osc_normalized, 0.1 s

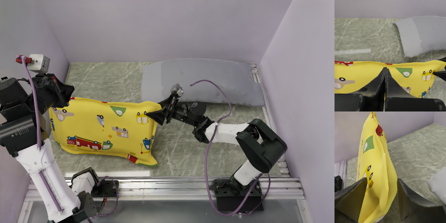R 272 58 226, 35 93 9, 90 -31 -29, 49. L 233 308 428, 93 -23 -30, -18 -97 17, 0. Camera -175 6 965, 51 -1 -86, -1 -100 1

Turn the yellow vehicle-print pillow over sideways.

[-0.001, 0.000, -0.003, 0.000, 0.000, 0.000, 0.83, 0.000, 0.000, 0.000, 0.000, 0.000, 0.000, 1.00]
